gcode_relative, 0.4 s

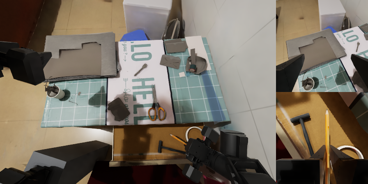R 248 -200 -24, 18 39 -90, 96 -29 6, 5. L 353 306 272, 75 0 -66, -2 -100 -2, 86. Camera 242 5 519, 30 9 -95, 26 -96 0

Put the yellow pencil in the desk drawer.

T1 G91 G1 X0.3 Y0.1 Z-22.1 A0.0 B0.0 C0.0 S0.0
